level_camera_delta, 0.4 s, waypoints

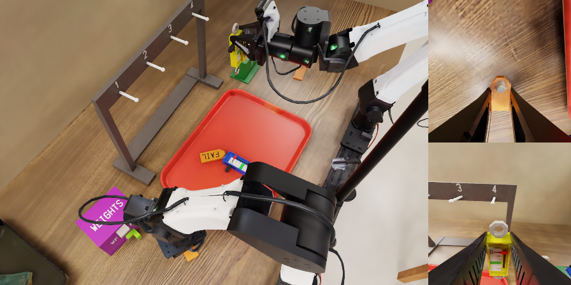R 58 529 628, -88 10 47, 47 -3 88, 36. L -73 780 181, 2 100 3, 86 -3 51, 29. Camera 794, 0 86 51, 100 0 0

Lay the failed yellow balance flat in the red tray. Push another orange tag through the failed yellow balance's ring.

R662522543481519477489 L498497499498500501490
